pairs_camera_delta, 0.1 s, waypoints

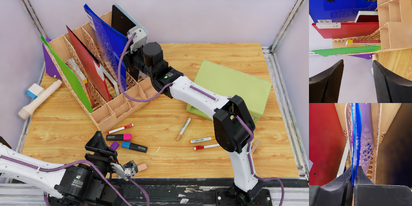R -121 -178 929, -71 -54 45, 70 -57 43, 6. L -172 119 814, 28 -71 64, 8 68 73, 46. Camera 972, -1 -51 -86

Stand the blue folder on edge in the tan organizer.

R: position x=+0 y=+13 z=+21 rotation rx=-2.8 ry=+1.4 rz=-0.5 grip=-6 | L: position x=-1 y=+0 z=+0 rotation rx=-0.2 ry=+0.1 rz=+0.4 grip=-1
